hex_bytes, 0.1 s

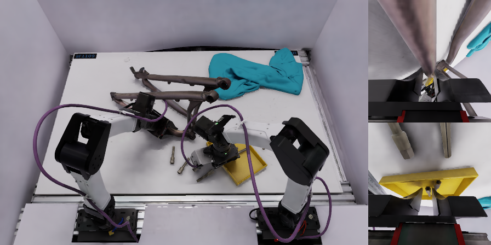R 158 928 401, 12 99 4, -38 1 92, 28. L -67 924 510, 44 83 34, 52 -54 66, 28. Camera 953, -2 86 51, 100 2 0

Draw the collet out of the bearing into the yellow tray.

7F78047D48008008009EF800800800800800800FFF
